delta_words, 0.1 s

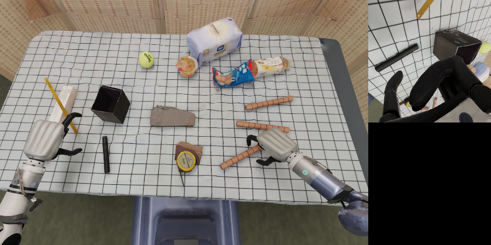R 241 671 149, -45 88 -15, -42 -6 91, 52, tips -9 84 128, -20 129 146, -22 77 84, -37 81 73, -51 82 59. L -342 593 194, 47 79 40, 7 -48 87, 101, tips 0 63 143, 11 156 147, 16 79 82, 31 83 70, 47 86 60. Camera 739, -1 93 36, 100 1 0

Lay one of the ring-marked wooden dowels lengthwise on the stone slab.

R left 8 down 6 away 2 tipnear 1 ccw 1 close 3
